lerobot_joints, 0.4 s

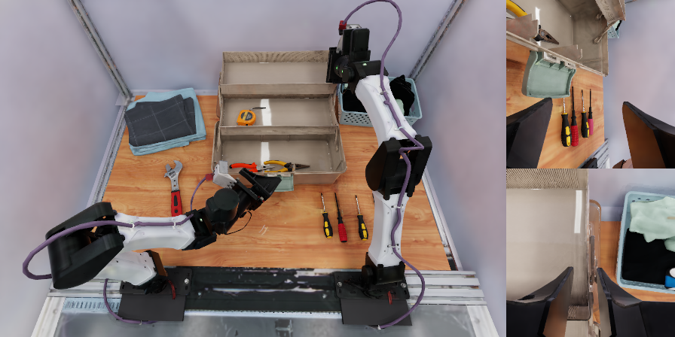R joints 9 128 129 -34 6 4, 606 -228 230, 84 1 -54, 2 -100 0, 26. L joints -60 79 26 42 -27 -74, 240 -17 158, 82 -53 -20, -3 -39 92, 76. Camera -114 12 854, 50 2 -86, 2 -100 -2
{"right_j1.pos": 8.9, "right_j2.pos": 127.5, "right_j3.pos": 129.3, "right_j4.pos": -33.7, "right_j5.pos": 6.2, "right_j6.pos": 4.1, "right_grip.pos": 29, "left_j1.pos": -60.0, "left_j2.pos": 79.3, "left_j3.pos": 25.6, "left_j4.pos": 42.4, "left_j5.pos": -26.7, "left_j6.pos": -74.1, "left_grip.pos": 87}

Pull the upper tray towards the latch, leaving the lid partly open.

{"right_j1.pos": 8.9, "right_j2.pos": 127.5, "right_j3.pos": 129.3, "right_j4.pos": -33.7, "right_j5.pos": 6.2, "right_j6.pos": 4.1, "right_grip.pos": 30, "left_j1.pos": -77.2, "left_j2.pos": 96.7, "left_j3.pos": 31.1, "left_j4.pos": 54.0, "left_j5.pos": -60.0, "left_j6.pos": -101.6, "left_grip.pos": 89}
